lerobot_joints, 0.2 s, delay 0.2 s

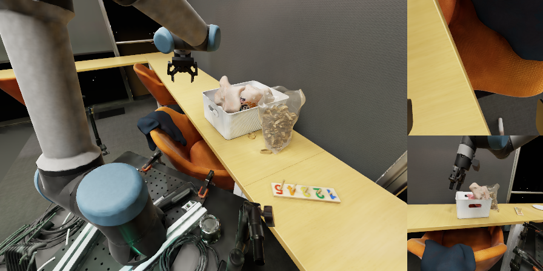R joints -174 -75 99 -127 -77 152, 599 251 244, 19 25 -95, -59 80 9, 85. Camera -77 -257 536, 68 40 -61, 49 -87 -3
{"j1.pos": -174.3, "j2.pos": -74.6, "j3.pos": 99.0, "j4.pos": -127.2, "j5.pos": -76.8, "j6.pos": 151.9, "grip.pos": 100}

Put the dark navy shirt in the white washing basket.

{"j1.pos": -152.9, "j2.pos": -66.0, "j3.pos": 93.9, "j4.pos": -121.7, "j5.pos": -94.5, "j6.pos": 180.2, "grip.pos": 100}
